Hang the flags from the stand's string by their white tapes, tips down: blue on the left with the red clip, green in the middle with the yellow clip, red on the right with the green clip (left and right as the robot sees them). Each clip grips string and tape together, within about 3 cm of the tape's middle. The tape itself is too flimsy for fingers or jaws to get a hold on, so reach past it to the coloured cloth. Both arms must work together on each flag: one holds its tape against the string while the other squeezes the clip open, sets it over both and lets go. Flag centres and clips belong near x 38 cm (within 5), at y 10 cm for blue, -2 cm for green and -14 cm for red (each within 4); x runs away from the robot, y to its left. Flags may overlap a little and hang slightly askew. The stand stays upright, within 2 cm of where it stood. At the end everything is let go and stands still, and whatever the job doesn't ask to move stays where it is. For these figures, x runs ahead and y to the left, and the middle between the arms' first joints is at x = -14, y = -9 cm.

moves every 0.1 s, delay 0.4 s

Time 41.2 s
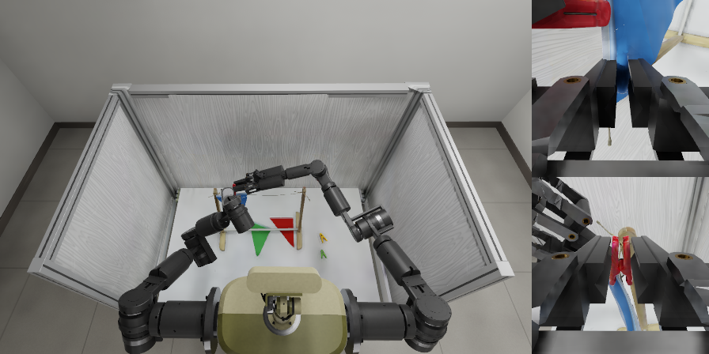C556 R465760409407536498504517599015e580741350 L454772402479582553507555417008e430756352

R500502500
R500502500
R500502500
R500502499
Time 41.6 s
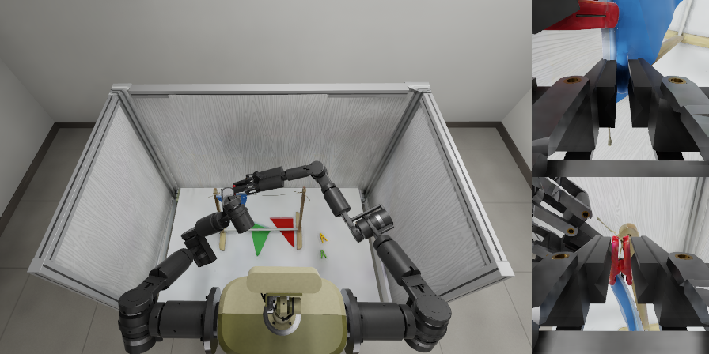C556 R465762408407536498504517598015e581741350 L454772402479582553507555417008e430756352

R500502500
R500502500
R499502500
R500502500
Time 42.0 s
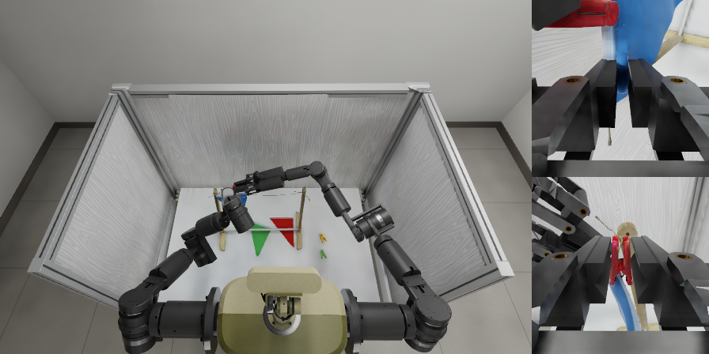C556 R465763408407535498504517598015e581741350 L454772402479582553507555417008e430756352

R500503500
R500503500
R500502499
R500502500
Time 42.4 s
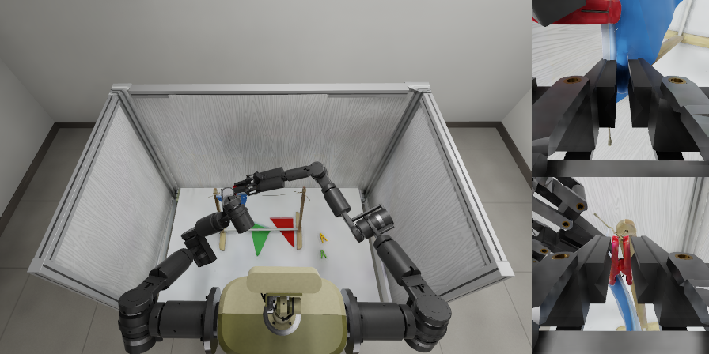C556 R466764409407536498504517598015e581742350 L454772402479582553507555417008e430756352

R499502500e500496501
R499502500
R500502500
R500503500
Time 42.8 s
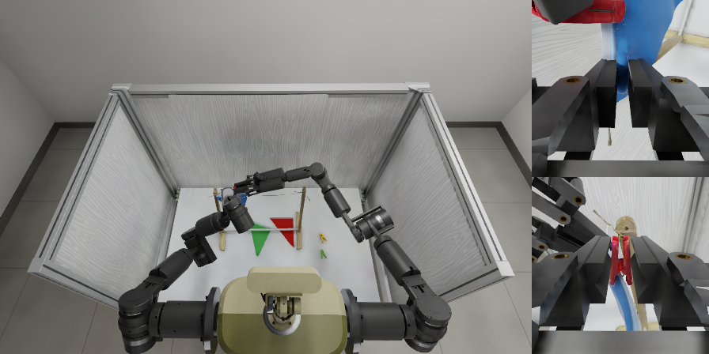C556 R466765409407535498504517598015e581742350 L454772402479582553507555417008e430756352

R500502500
R500502500
R500503499
R500502499
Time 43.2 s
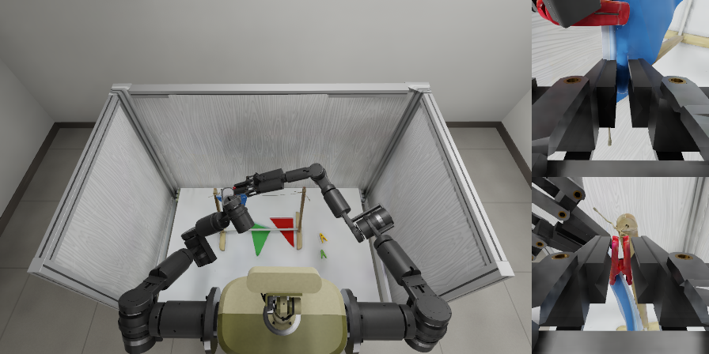C556 R465766408407535498504517599015e581742350 L454772402479582553507555417008e430756352

hold
hold
hold
hold
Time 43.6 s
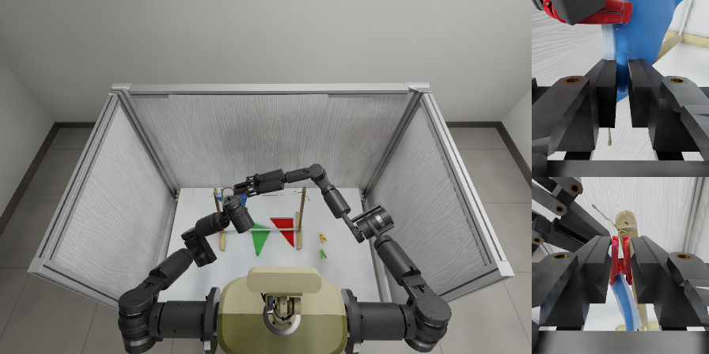C556 R465767408407535498504517598015e581742350 L454772402479582553507555417008e430756352

R500500500500499500523
R500500501500499500523
R500499501500500500517
hold
hold
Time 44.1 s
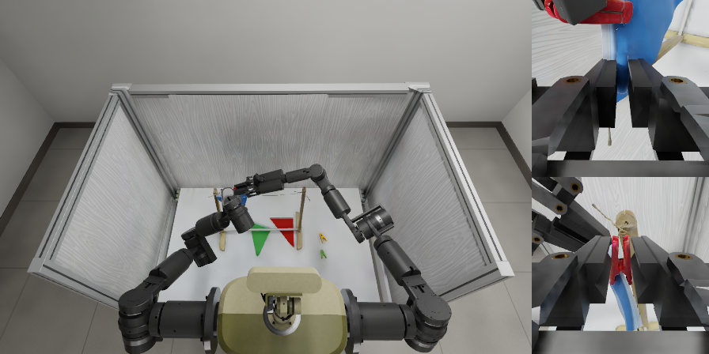C556 R466767409406535498504517598021e581742350 L454772402479582553507555417008e430756352

hold
hold
hold
hold
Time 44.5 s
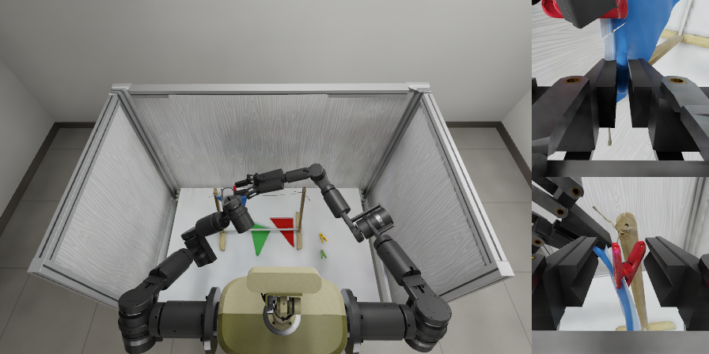C556 R465766408406535498504517598037e581742350 L454772402479582553507555417008e430756352

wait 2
L500500500500500500518
L500500500500500501518
L500500500500500500517
L500499500500500500506
hold
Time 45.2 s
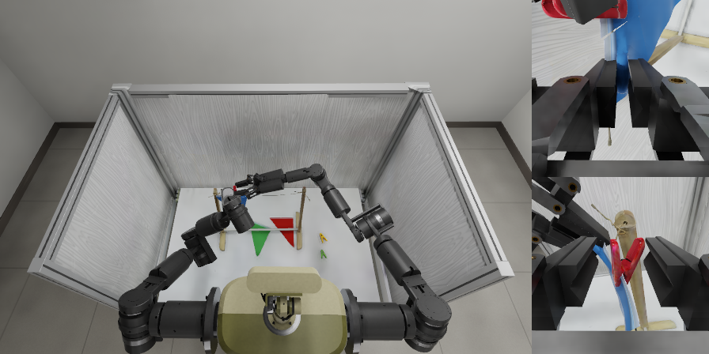C556 R465767409406535498504517598037e581741350 L454772402479582553507555417009e430756352

hold
hold
R509492500 L497492497
R518483500 L494483493
